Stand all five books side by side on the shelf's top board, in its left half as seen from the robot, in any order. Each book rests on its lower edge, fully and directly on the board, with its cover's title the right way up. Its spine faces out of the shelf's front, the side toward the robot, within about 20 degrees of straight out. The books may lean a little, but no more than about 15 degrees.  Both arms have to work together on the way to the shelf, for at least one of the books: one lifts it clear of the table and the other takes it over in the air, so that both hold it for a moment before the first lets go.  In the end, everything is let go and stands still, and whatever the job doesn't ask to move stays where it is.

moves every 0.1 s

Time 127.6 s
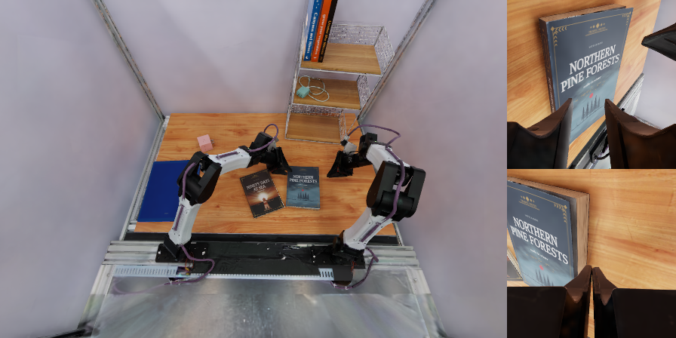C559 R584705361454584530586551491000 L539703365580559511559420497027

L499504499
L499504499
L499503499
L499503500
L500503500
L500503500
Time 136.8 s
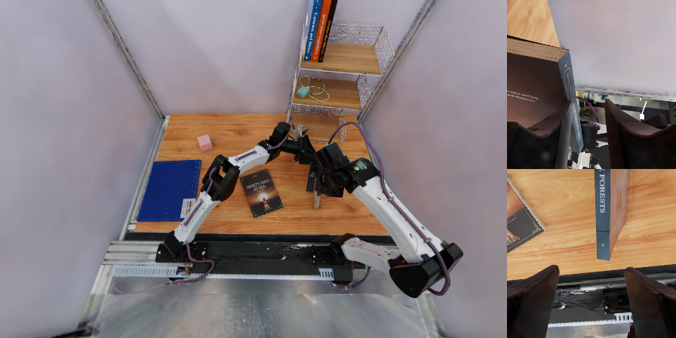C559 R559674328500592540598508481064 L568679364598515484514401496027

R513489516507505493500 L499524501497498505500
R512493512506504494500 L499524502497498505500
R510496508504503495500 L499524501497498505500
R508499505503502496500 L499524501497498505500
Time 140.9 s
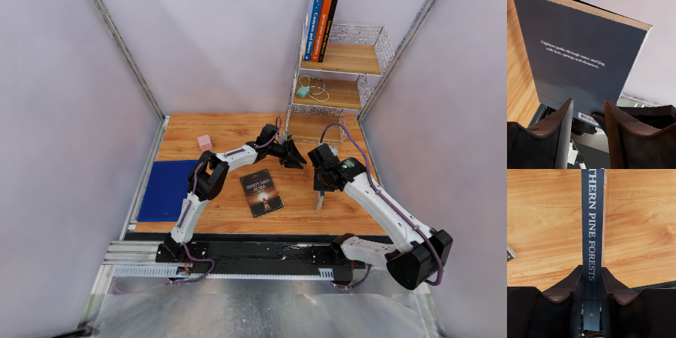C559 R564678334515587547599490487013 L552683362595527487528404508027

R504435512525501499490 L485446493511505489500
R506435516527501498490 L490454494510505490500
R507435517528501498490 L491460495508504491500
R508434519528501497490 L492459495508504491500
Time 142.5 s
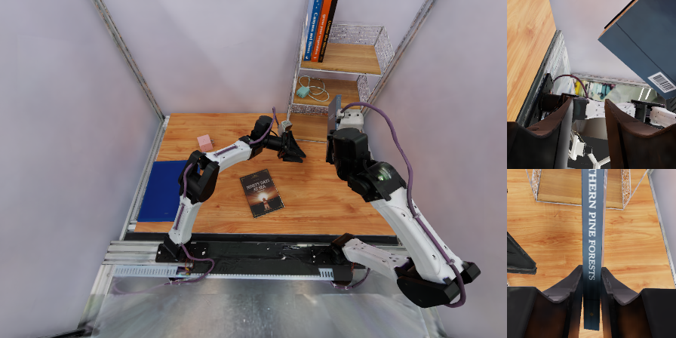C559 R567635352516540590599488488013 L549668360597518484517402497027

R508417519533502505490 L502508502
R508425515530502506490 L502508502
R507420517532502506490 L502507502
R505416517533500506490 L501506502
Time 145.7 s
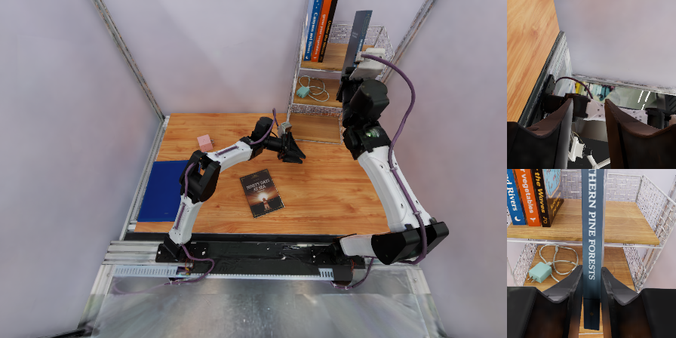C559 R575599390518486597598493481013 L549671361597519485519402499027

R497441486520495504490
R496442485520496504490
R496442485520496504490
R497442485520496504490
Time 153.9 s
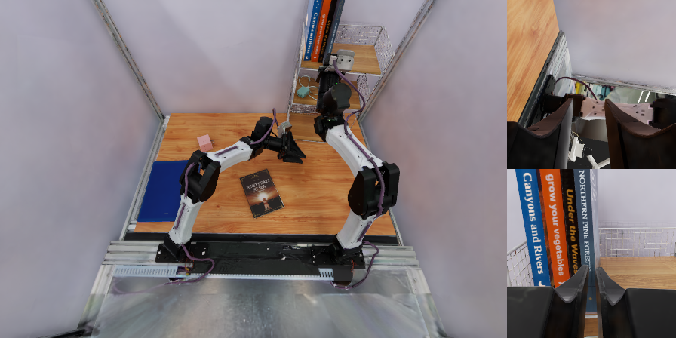C559 R565597418514449585599502485006 L549671361597519485519402499027

R504512525496499499500
R504512525496499499500
R503514526496498499500
R503515525496498499500
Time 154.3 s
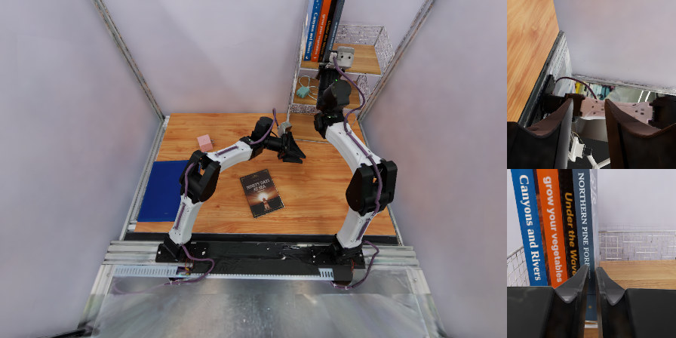C559 R565596421514449585599501484006 L549671361597519485519402499027

R503516522495498499500
R503516519495498499500
R502516518495498499500
R503516517495499499500
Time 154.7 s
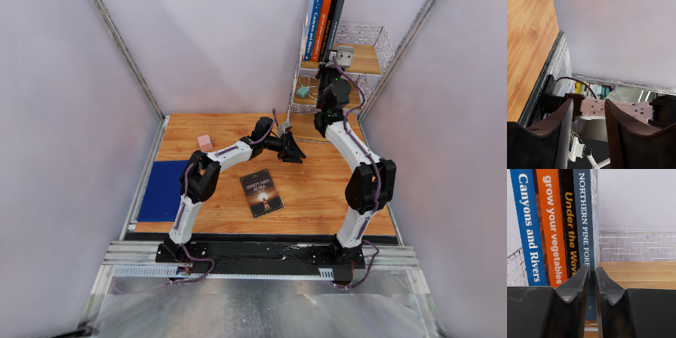C559 R565596422514449585599501485006 L549671361597519485519402499027

R503515517495499500500
R502516516495499500500
R501515512495499500500
R500514508496499499500
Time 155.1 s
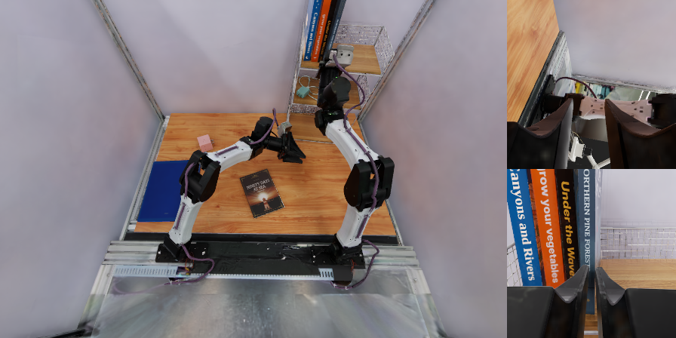C559 R566599426513451586599500486006 L549671361597519485519402499027

R499507504
hold
R499498499
R500498498
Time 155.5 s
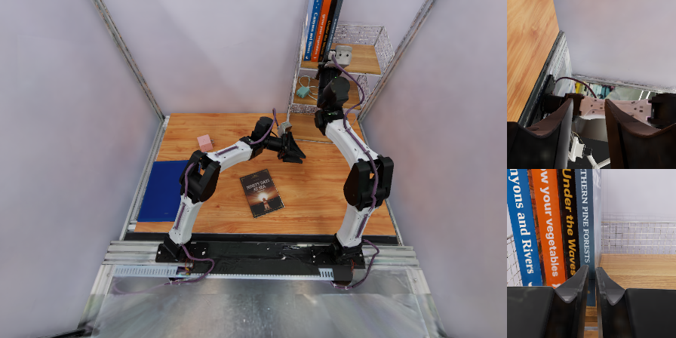C559 R566601427512453587599499486006 L549671361597519485519402499027

R500498498
R500498498
R500498498
R500498498
R500498498
R500498498
R500498498
R500498499
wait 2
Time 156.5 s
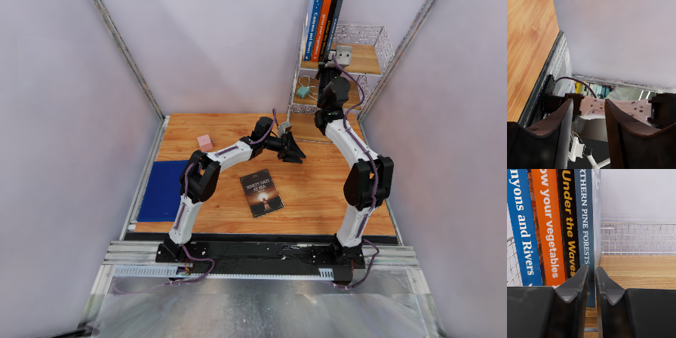C559 R566600426512452587599500486006 L549671361597519485519402499027

hold
hold
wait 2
R498501486
R496502472
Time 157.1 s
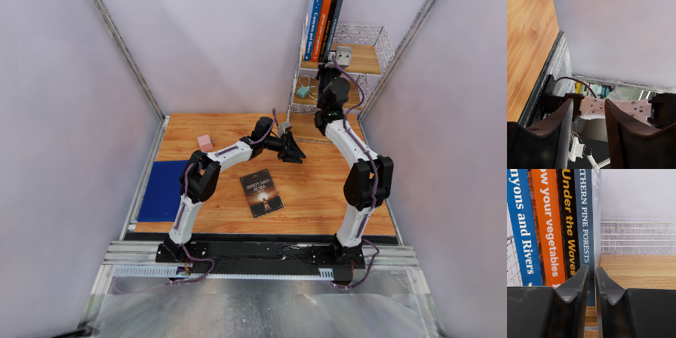C559 R566603426512454588599499486006 L549671361597519485519402499027

R494506462497499501500
R492494453497498502500
R489493454495496504495
R487505461489494505495
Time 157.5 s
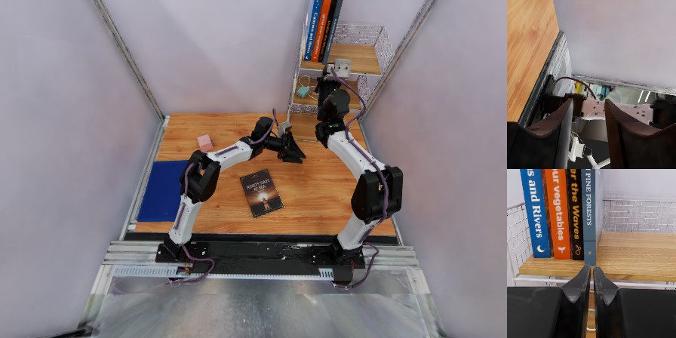C559 R565607417510458590599498488002 L549671361597519485519402499027

R487523470483493506500
R486538477478492505500
R484545479476491505500
R483546478476491505500
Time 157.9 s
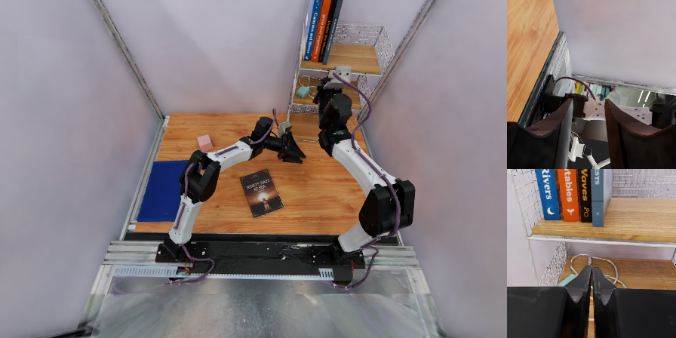C559 R562617409506477597600501494000 L549671361597519485519402499027

R481544476476490506500 L499500500
R481542474476489506500
R481542473476489506500 L492504498500498502489
R481543473476489506500 L485508496500497504489
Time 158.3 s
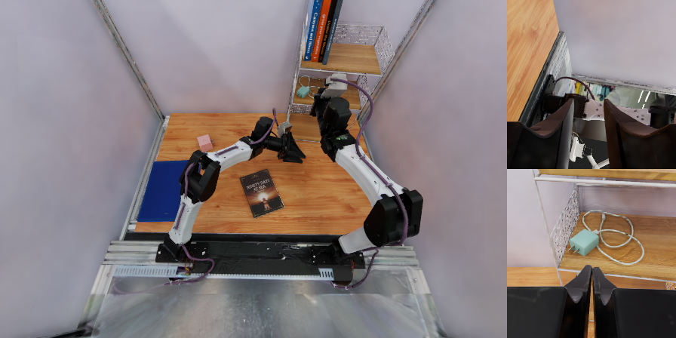C559 R558629404499498600600505501000 L549671361597519485519402499021

R480545472476489506500 L472515494500494507491
R479545472476489506500 L463520495502491509500
R480545471476489506500 L456524498503489511500
R480543470476489506500 L455527500504488511500
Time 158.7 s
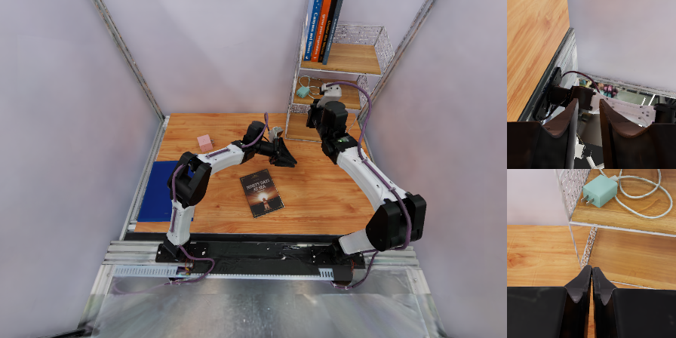C559 R554643398490521597599510508000 L539674357596526490526403501016

R481542469477489506500 L456530499504488512500
R481541468477490506500 L456533498503488513500
R481540468477490506500 L456534497503489513500
R482539468477490506500 L455533497503489513500
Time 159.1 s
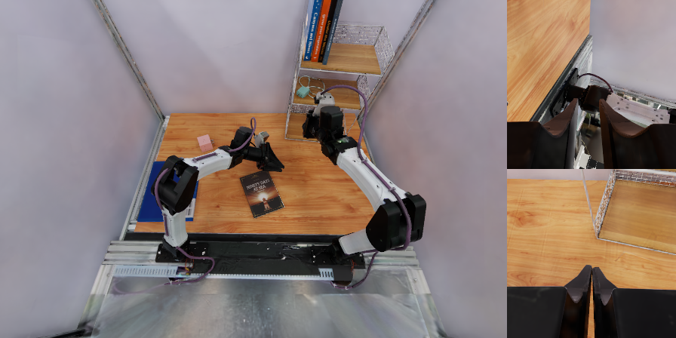C559 R550655392481538590598516513000 L528679355594534499534406502016

R481540469477490506500 L454534497503489513500
R481542469476490506500 L454534496503489514500
R482546470475490506500 L454535496503489514500
R482550470474490505500 L454535495503489514500
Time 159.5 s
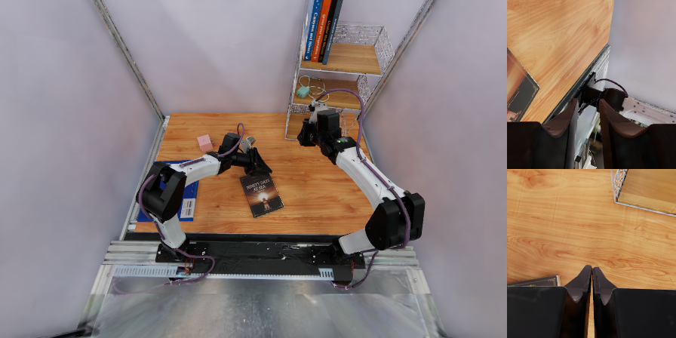C559 R546664385471553580595524518000 L516685354590543509542410504016

R483552470473490505500 L453536494502489514500
R484550470473491505500 L452537494502489514500
R484548470474491505500 L452536493501489515500
R485546470474491505500 L452536493501490515500
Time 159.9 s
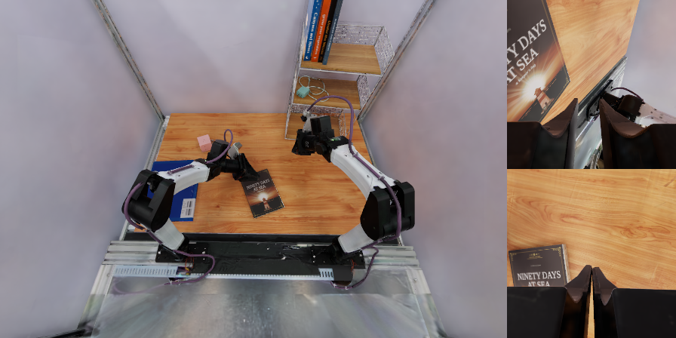C559 R541680378462570560592533520000 L501691352583552520552415508016

R485544470475491506500 L452537492501490515500
R485543470475491506500 L452537491501490515500
R488529476481493505500 L464532492500493512500
R489526477483493504500 L469529493500494511500
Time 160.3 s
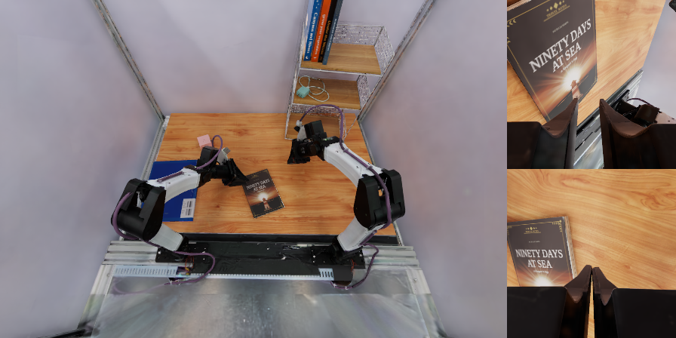C559 R537693371455579541589541519000 L490697350576559528559420511016

R490521479484494504500 L474526494500495510500
R490520481485494504500 L473527493499495509500
R492516484487495503500 L477523494498496508500
R493511486490495503500 L483520495498497507500
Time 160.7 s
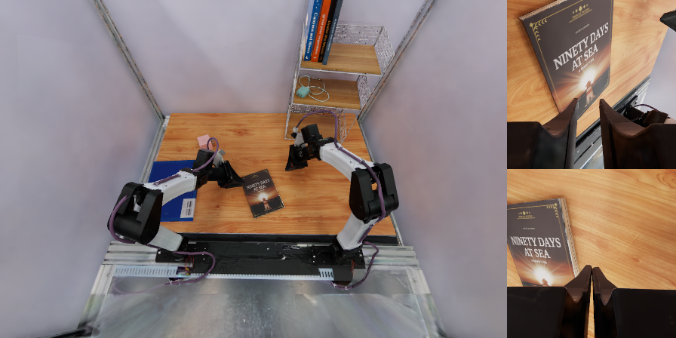C559 R536700367452583530588545516000 L485699350572562531561422512016

R493506489492495503500 L487518495498498506500
R493505491493495503500 L489517494498499505500
R494506491493495502500 L489517493498499505500
R494505492493496502500 L489517493498499505500
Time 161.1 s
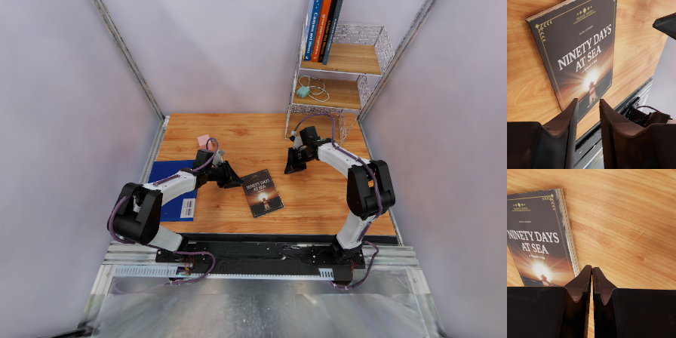C559 R535704364450584523587547515000 L484700350571563532562423512016

R494502493494496502500 L489517493498499505500
R494501494494496502500 L489517494497498504500
R494500494495496502500 L490517494497498504500
R494498496496496502500 L490517494497498504500
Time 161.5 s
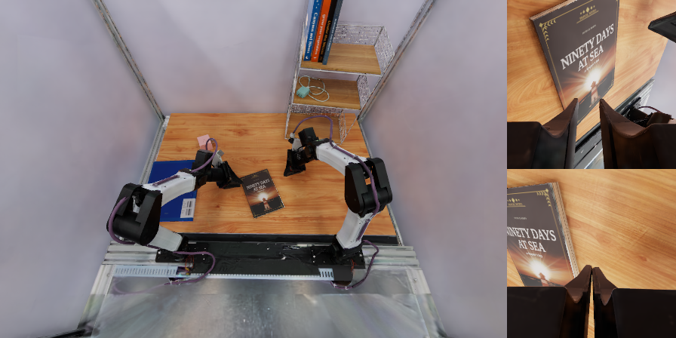C559 R534706363450584519586548514000 L484700349571563532563423512016

R495496496497497502500 L491516495497499504500
R495494497498497502500 L491515495498499504500
R495493498499497502500 L493513496498499504500
R496494498499498502500 L495510497498499503500
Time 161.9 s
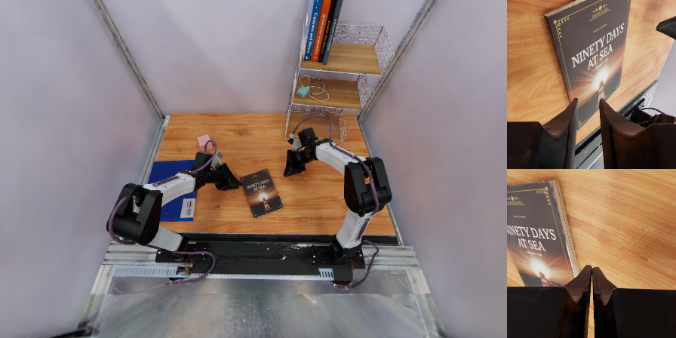C559 R534706363449584517586549514000 L482703348569565532565425514016

R496494498499498502500 L498506498
R496494498 L499503499
R497496499 L500503499
R498498499 L500502499
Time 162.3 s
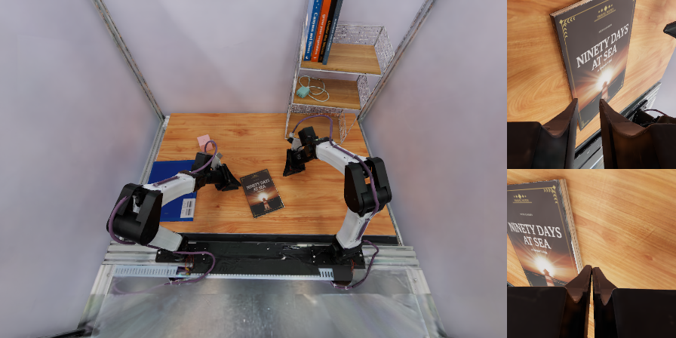C559 R533705363447583517585550515000 L481704348568566532565426514016

hold
hold
hold
hold
hold
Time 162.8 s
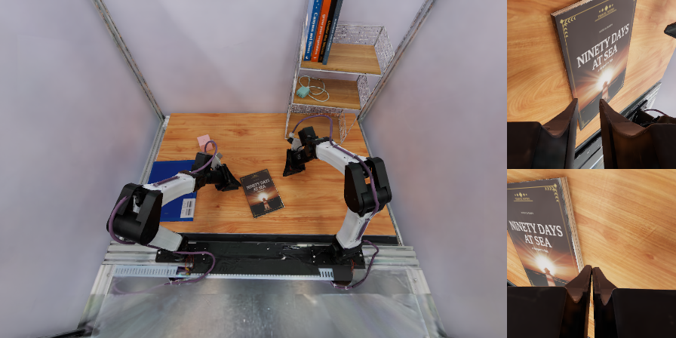C559 R533705362447583516585551515000 L481704348568566532565426515016

hold
hold
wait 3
R497510499 L502510501500501500500
R493521497 L503520502
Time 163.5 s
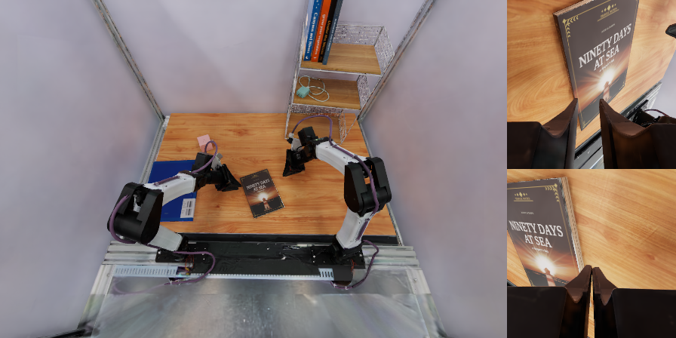C559 R533705363447583516585551516000 L481706348568567531566426516016

R490528496 L504527502501502499500
R490533494 L505527504502502499500
R494528496 L506516507505502498500
R497521500500503499500 L508507510507502497500
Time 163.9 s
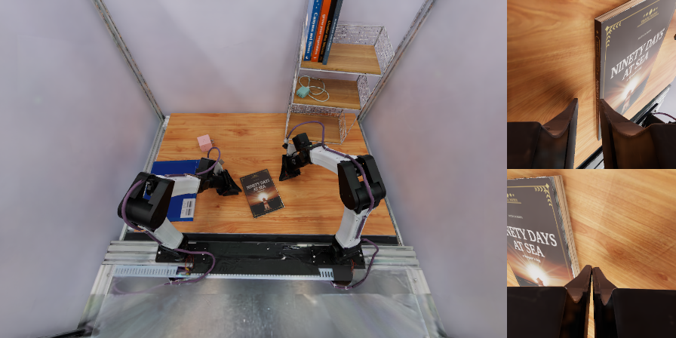C559 R529713360447583514584551517000 L481716347566570528567428519016

R499516502501503499500 L508502509507502497500
R500514502501503499500 L508501507506502497500
R501515499500503499500 L508503505505502498500
R501516498499503498500 L507505503504502499500
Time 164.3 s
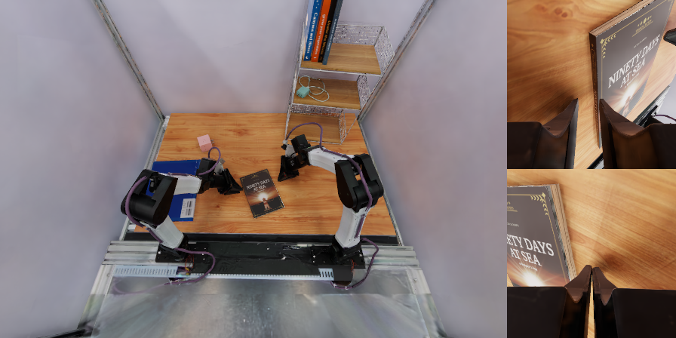C559 R528716361446583515584552518000 L482716349568567530565426516016

R502515498499503498500 L508506503
R502513498499503498500 L509506504
R503511497500503498500 L512505507
R504511496499503498500 L514503510
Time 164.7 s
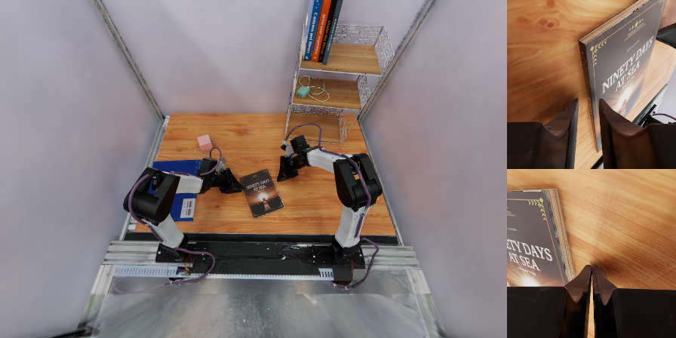C559 R527717362446582516584552518000 L485716350571564530564424513015

R504511496499502498500 L514503511
R505511495499502497500 L513502511
R505511495499502497500 L509502510499498503500
R505511495498502497500 L506502509499498503500
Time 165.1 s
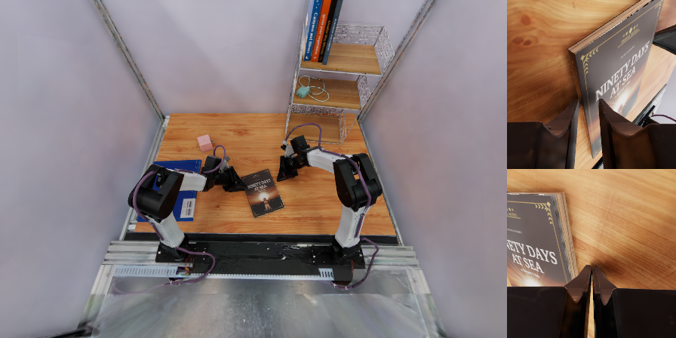C559 R527717362445582516583553517000 L488716352571564529564424512015

R503510494498502497500 L506502507499498502500
R501509493498502497500 L507502506500498502500
R497507492498502497500 L510502507
R493505491498501497500 L513502507
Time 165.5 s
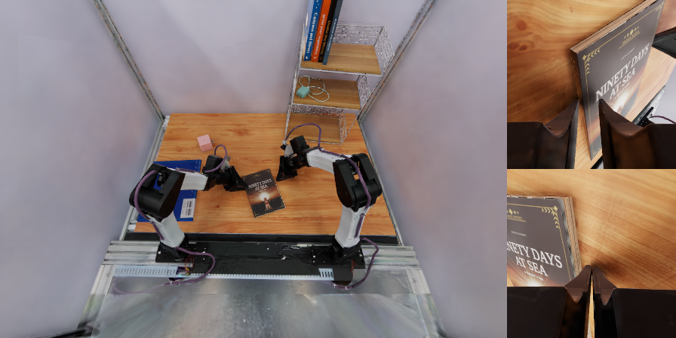C559 R526717362445582517583553517000 L489716353571565529564424513015

R492505490498501497500 L514501507
R492504490498501497500 L513499507501499500500
R493503491498501497500 L512489506502499494500
R493503491498501497500 L512479506503499489500
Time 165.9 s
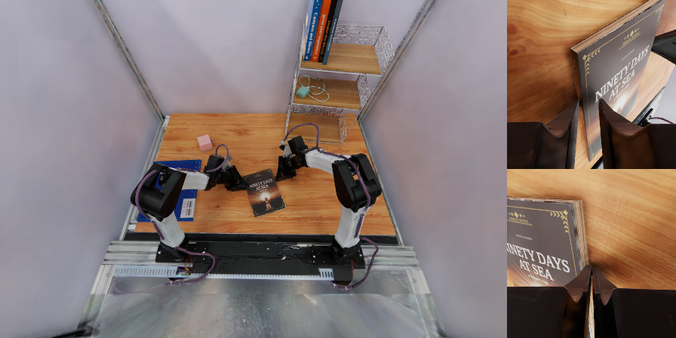C559 R525717362446583517584551516000 L490716353570565529564424514015

R492503491 L513468507505500482500
R491503491 L515456507506501474500
R491503490 L518450507507504472500
R492503490 L520445508509505471500
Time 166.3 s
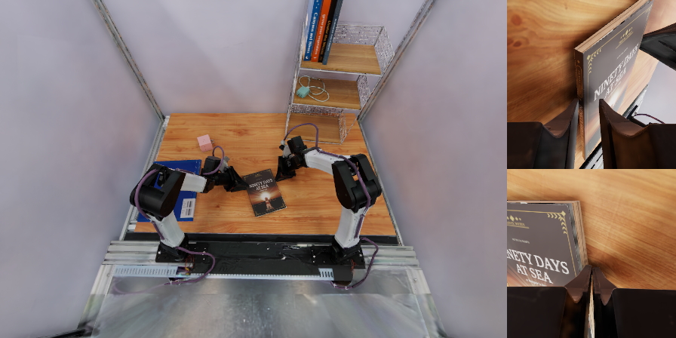C559 R525717362448583518585550515000 L490714353576557531554418518016

R492503491 L522447509510506475500
R492503490 L522452507510506478500
R492503490 L526453505510508478500
R492503490 L529451504511509476500
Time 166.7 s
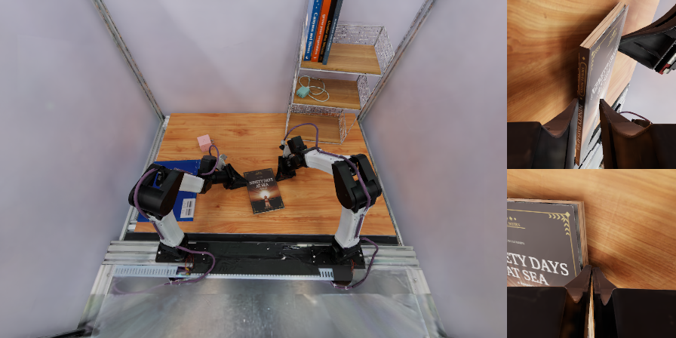C559 R525717362449584519586549515000 L490710356581548534545413518016

R491504490497498500500 L532448504512510474500
R490503489497498501500 L534445502512511472500
R489503489496498502500 L537443501512512474500
R487503488496497503500 L538442498512513476500
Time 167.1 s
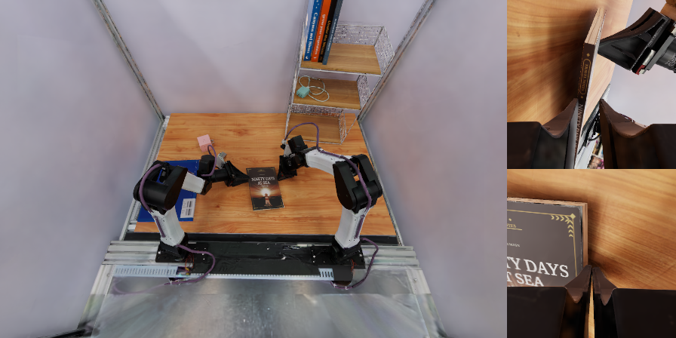C559 R527717363452585521588546514000 L492705359586536537532407517016

R486503487496497505500 L539445496511514481500
R485503486496496505500 L540450495509515485500
R485502486495496505500 L541457494507515489500
R486502487495496505500 L541464493506514492500
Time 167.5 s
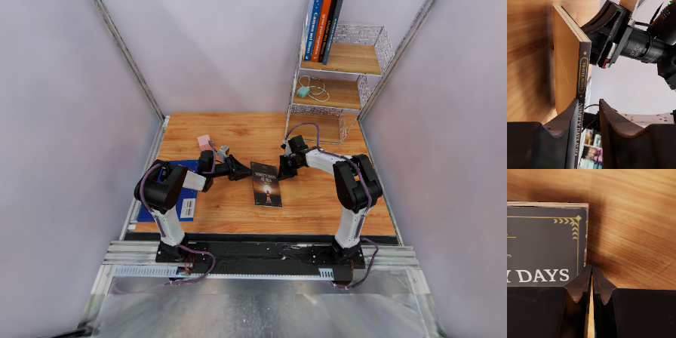C559 R528717363452585521588546514000 L496696361591524534521403510016

R486502487496496505500 L539474494504511496500
R487502487496496505500 L535484494501508499500
R488501487496496505500 L530492496498506500500
R489501487496496505500 L526498497495504502500
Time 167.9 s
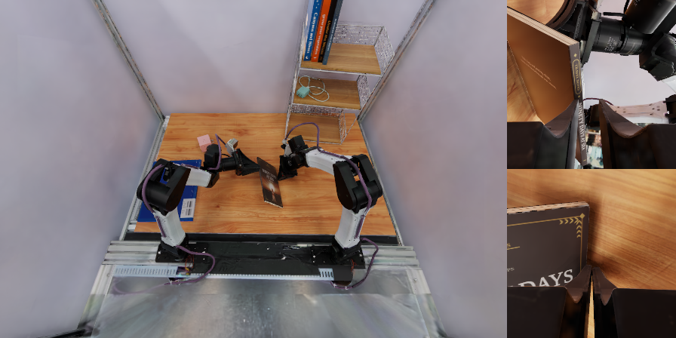C559 R528717363452585521588546514000 L505687362595516527516401500015

R489501487496496505500 L528500500494504502500
R490500487496496505500 L532501502493504503500
R491500488495496505500 L535502503493504503500
R492500488495496505500 L535504503493504503500
